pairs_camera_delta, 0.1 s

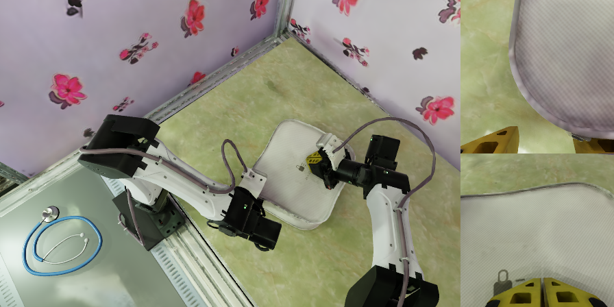R 218 19 799, -66 -24 71, 61 -72 33, 0. L 41 119 794, 20 -14 97, 91 40 -13, 36. Camera 837, 0 -41 -91

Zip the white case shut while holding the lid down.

R: position x=+2 y=+24 z=+18 rotation rx=-2.0 ry=+0.5 rz=+0.0 | L: position x=+6 y=-12 z=-1 rotation rx=+0.2 ry=+7.3 rz=+9.8 grip=-1
